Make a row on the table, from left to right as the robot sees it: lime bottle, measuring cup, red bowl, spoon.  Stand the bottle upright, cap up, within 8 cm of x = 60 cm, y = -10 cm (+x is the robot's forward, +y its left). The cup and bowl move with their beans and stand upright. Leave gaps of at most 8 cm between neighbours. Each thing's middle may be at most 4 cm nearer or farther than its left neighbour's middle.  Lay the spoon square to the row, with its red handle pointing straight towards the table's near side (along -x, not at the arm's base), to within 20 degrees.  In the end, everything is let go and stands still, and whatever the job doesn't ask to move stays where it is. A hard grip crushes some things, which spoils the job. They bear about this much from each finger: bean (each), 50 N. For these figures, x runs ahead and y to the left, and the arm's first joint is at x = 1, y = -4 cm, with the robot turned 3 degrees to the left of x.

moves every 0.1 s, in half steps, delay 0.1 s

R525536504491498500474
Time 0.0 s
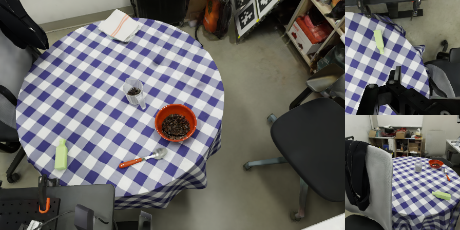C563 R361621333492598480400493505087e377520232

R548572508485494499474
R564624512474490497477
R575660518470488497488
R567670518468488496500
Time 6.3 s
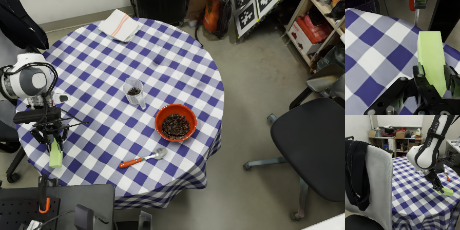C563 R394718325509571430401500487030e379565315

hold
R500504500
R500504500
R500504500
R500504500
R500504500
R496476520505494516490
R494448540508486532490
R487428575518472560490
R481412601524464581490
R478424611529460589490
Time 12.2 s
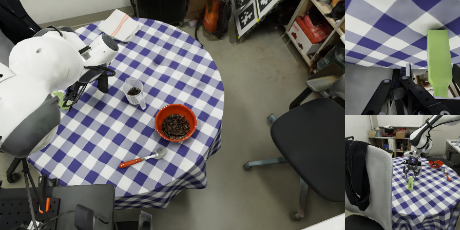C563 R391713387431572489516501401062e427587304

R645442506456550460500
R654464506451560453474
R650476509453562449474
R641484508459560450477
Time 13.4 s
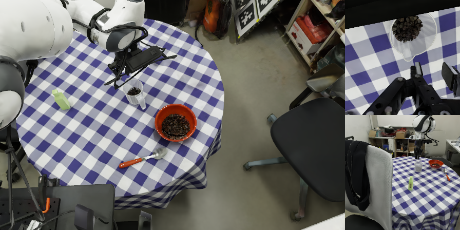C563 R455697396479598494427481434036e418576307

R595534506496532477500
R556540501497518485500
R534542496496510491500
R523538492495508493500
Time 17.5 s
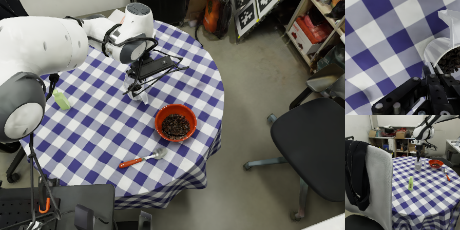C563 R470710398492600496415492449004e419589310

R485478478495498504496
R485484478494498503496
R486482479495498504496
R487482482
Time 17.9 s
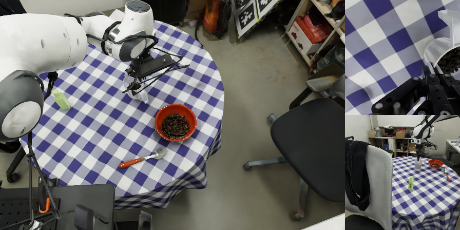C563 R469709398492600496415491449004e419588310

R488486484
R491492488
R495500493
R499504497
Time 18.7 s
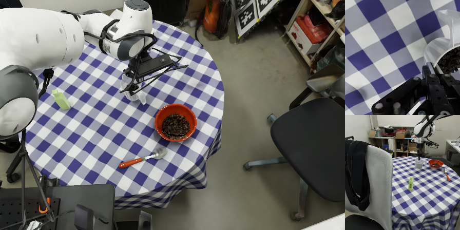C563 R468706395490599494415489448004e419584309

R501502507
R503502506
R503502506
R503502506
R481502501501506498496
R462502495501512498496
R424500484501526498496
R392496473499536497496
R358492459499550497496
R338486446498558499496
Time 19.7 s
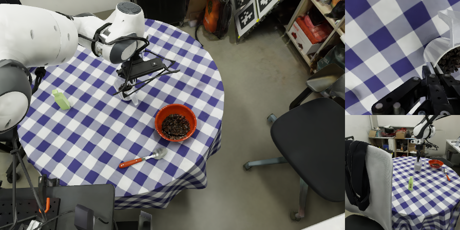C563 R459708396489599496410489457004e416580309

R337486436496562498496
R346488428497564496496
R378494431496556495496
R405500437497548494496
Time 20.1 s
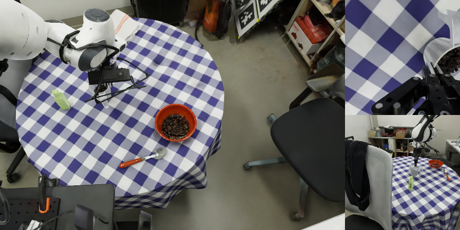C563 R434709392487599499402487483004e408569310

R436508447497540494496
R455514457498534495496
R476518469498526495496
R492520477498520495496
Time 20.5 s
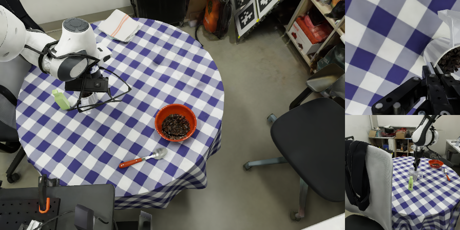C563 R422712386487599500401487501004e402564310

R506518485500512496496
R514520492500506496496
R514522496501504494496
R513522498500504496496
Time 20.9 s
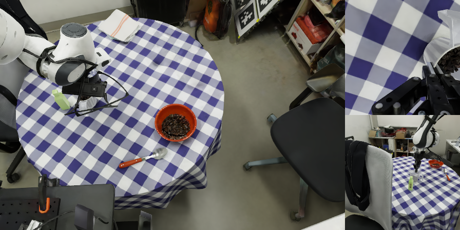C563 R421714385487599500401487505004e401564310

R512518500
R511516501
R511512504
R511508506
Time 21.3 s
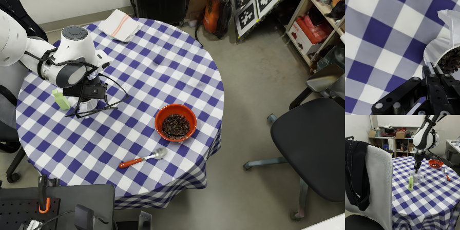C563 R421716384488599500401488505004e402565310

R511508506502502496532
R511508506502502496532
R509508505500502496531
R506508501500502496521
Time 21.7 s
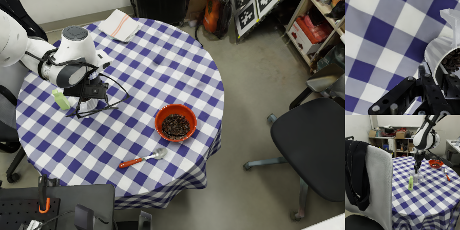C563 R422716384488599500401488506019e401565311

R502506501499502497511
hold
hold
hold
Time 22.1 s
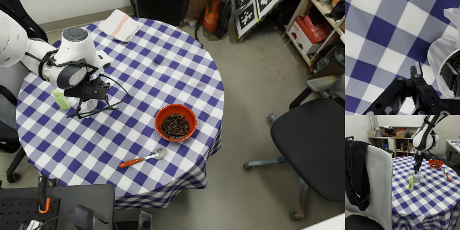C563 R423717384490599500401490506036e401566311

hold
hold
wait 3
R504450497
R508402498
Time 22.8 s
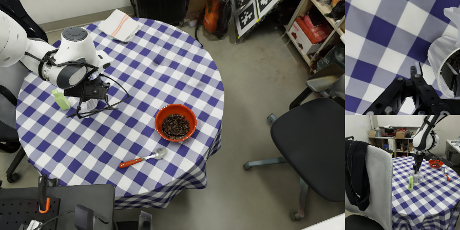C563 R423717384490599500401490507036e400566311

R515388492501506503500
R517390477497512505500
R559426434500540513500
R599460397500568521500
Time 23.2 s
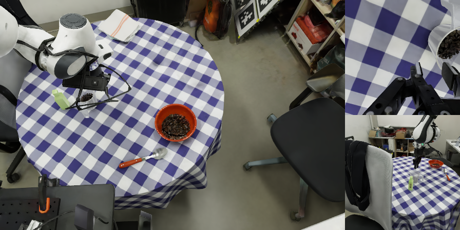C563 R427705387490599503401490511036e401560307

R630490375503580524500
R640502371505584525500
R628506385510580524500
R613504402515578519500
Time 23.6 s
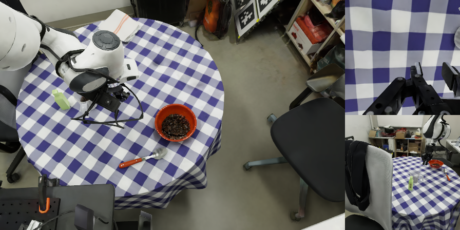C563 R448704371482598510415480549036e410556300

R601504414516574516500
R601506418517572514500
R604508418518570512500
R609510416519570511500
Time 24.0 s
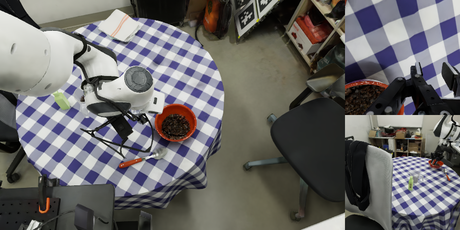C563 R467706357482595524444469577036e422556292

R614516416520568509500
R617518415521568507500
R622520418521566503500
R630518420522566501500
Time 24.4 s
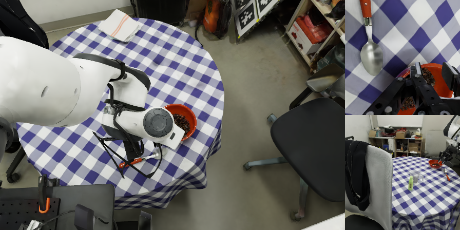C563 R485708343490592538478460589036e432558282

R610514439518548501500
R588508455514534499500
R552504483510516499500
R525500504506506497500
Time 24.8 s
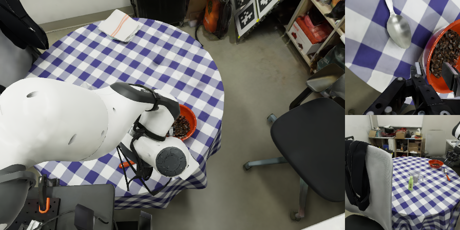C563 R501711331500589546503454589036e440562273

R508498515
R501498514
R502498508
R504498505
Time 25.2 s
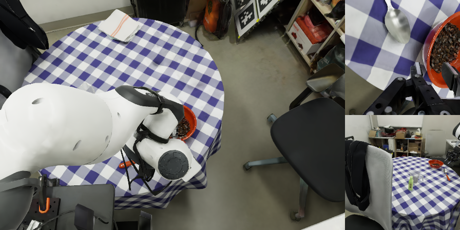C563 R503711331501588547504453588036e441563272

R505500503
R504500500
hold
hold
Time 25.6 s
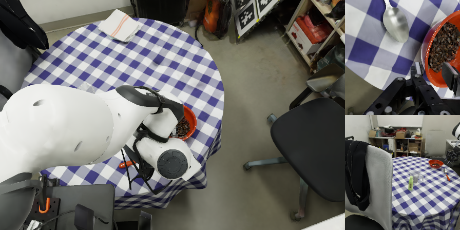C563 R503710332502588548503452588036e441563272

hold
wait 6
R500522513
R502546526
R501566537
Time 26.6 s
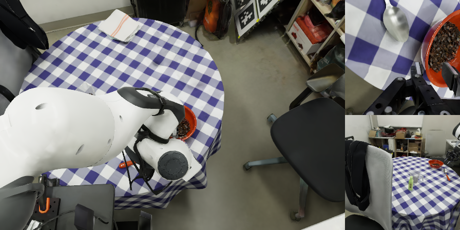C563 R503711332502587549503451587036e442564272

R502578542
R504572539
R507560533
R509542525
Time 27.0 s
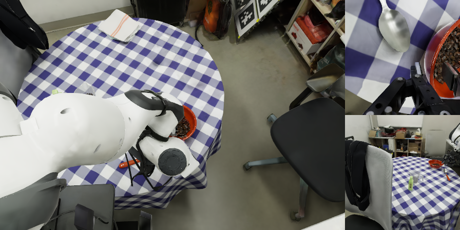C563 R502720337501588548504452587036e444572274

R510526519
R509514512500500500464
R507506508500500500464
R504504505498500499467
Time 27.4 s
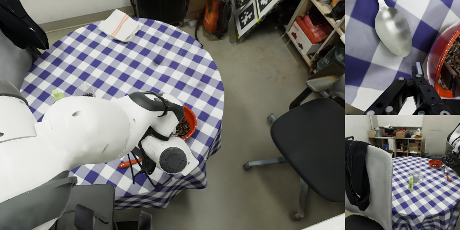C563 R503725339501587549504451587028e446577276

R503502504498500499478
R500502504498500499488
R501504503498500499493
R501484503498500499493
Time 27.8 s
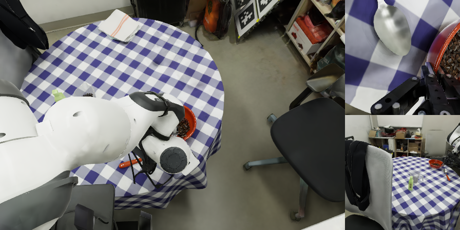C563 R504725339502587549504451587006e446577276

R501466503500500500493
R502442501
R501418498
R498424495
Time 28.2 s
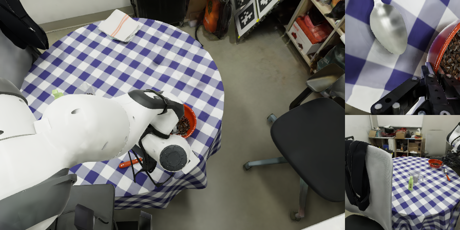C563 R504723341503587549503451587006e445576277

R489438492
R482458488497500505493
R478474486498498508493
R480480487499498506493
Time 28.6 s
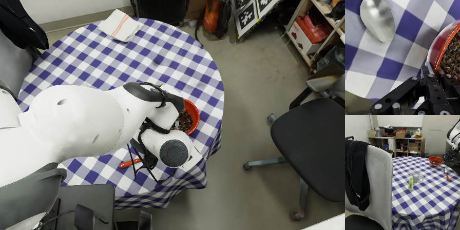C563 R506717341505587549503451587006e443572277

R481480489499498506493
R486480492
R489482494
R495488497
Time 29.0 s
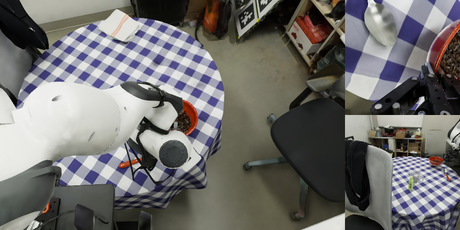C563 R504716340503588548504452587006e442570277

R496496498
hold
R500506500
R504506502
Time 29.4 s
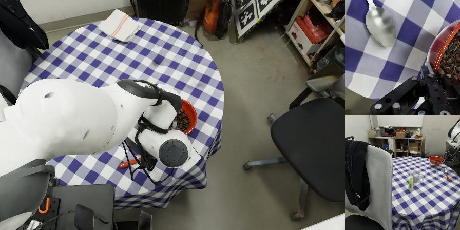C563 R503714339501588548504452588006e441568276

R504504502
R505504503
R505504503
R505504503
R505504503
R505504503
R482504520500494500493
R461504538500488500493
R425502566500472500493
R397500585500460500493
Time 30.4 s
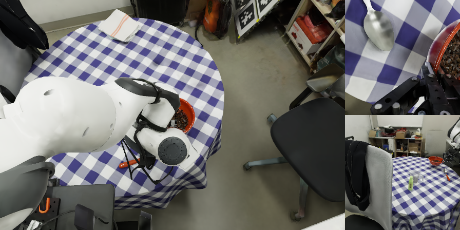C563 R501714342500588548501452588006e441568278

R371502598500448500493
R357502604501440498493
R363504596503440499493
R374508586503442499493
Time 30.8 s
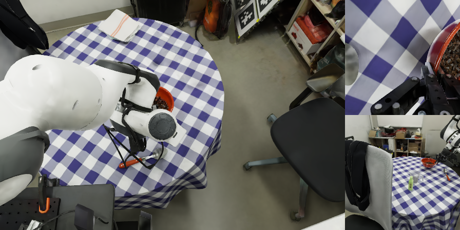C563 R483715358487588546479453586006e436568285

R403514566503452499493
R427520551503460499493
R452528538504468497493
R467534532505474498493
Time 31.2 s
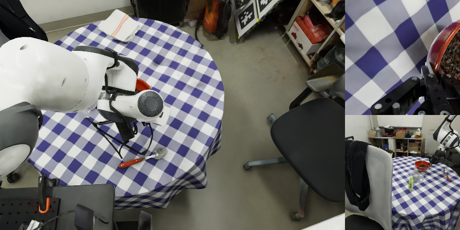C563 R466716368477588541460453579006e432569291

R484536521505482498493
R497534514504486500493
R504532509504492500493
R511528506504496500493
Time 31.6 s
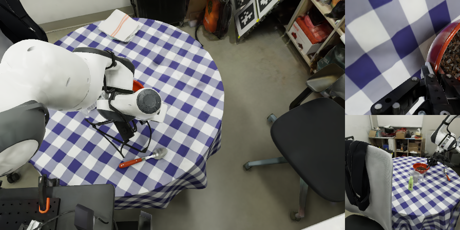C563 R463721370474588539454453575006e432572293

R511522506
R508518507
R507512508
R507510508505498498493
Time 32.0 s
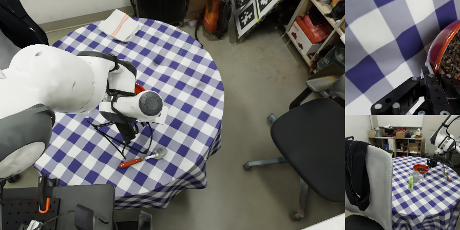C563 R463724370473588538454453575006e433575294

R505506507505498498493
R505504507505498498493
R505504507505498498531
R505502507505498498531
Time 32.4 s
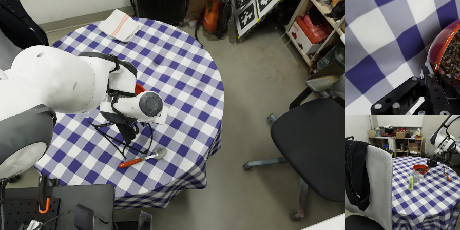C563 R463725370473588539454453575007e433576294

R505502507505498498530
R503504504504500500521
R501506503504500500511
R501504503
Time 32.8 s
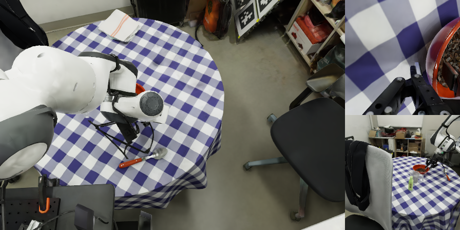C563 R464725370474588539452453574037e433576294

hold
hold
hold
hold
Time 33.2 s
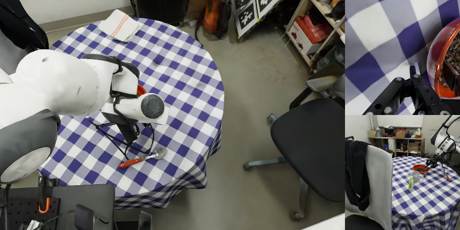C563 R464725371473587541452451573038e434577293

hold
hold
hold
hold
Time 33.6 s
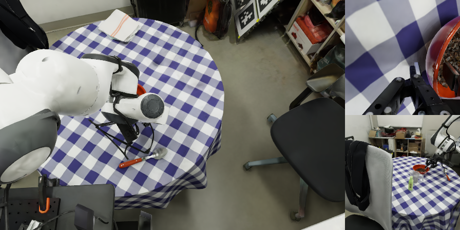C563 R464725371473587541453451573038e434577293

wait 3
R508462481
R518424467
R525398450496502500500
R525382436493502501500
R508410381471512495500
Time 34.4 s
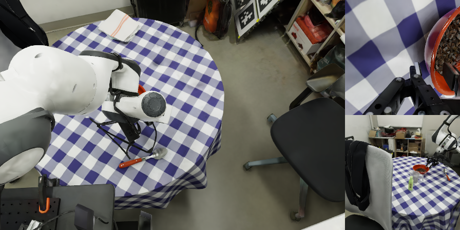C563 R469719369476588542452452574038e433572292

R490446330450522491500
R473486303438526484500
R466510304436528479500
R464516319442528477500
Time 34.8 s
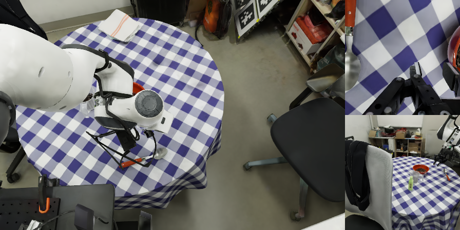C563 R472713352483594529457466584038e427561290

R470518329447526476500
R480506366463520480500
R486494399476514485500
R492486439486508492500
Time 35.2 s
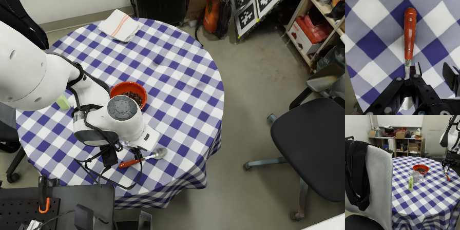C563 R468718327497600504467495594038e417558297

R497480464493504496500
R499478481
R497478489
R496480491
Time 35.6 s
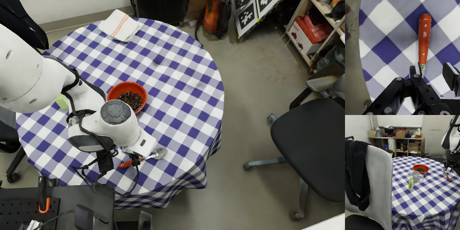C563 R467718322500600501469499595038e415557298

R494482490
R494484490
R494488494
R495494497
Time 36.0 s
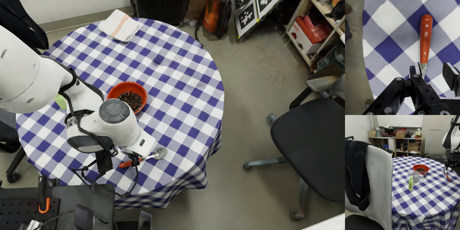C563 R467716321501600500469500595038e414556297

hold
hold
hold
R502504501
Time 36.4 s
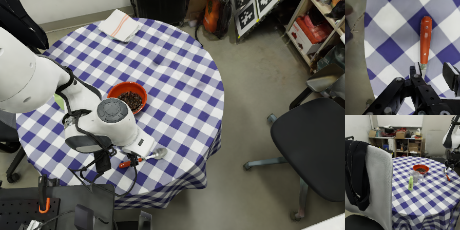C563 R467715321501600500469500595038e414554297

R502504501
R502504501
R502504501
R502504501
R503504504
R503502504
R504528505
R506554506
R504576505
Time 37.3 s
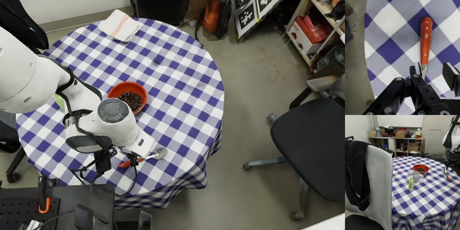C563 R467716321500600500469500595038e414555297

R504590505
R509584505
R511572506
R512552507
